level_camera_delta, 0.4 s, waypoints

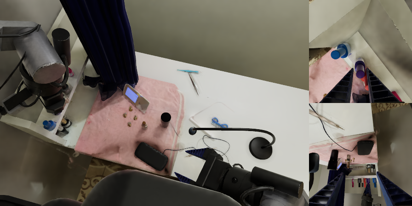R 91 699 70, -62 69 36, -50 0 -87, 74. L -328 642 239, -34 93 -11, -60 -12 79, 30. Camera 818, 0 93 37, 100 0 0

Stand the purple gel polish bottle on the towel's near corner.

R500500500500500500501 L499500500500500500498
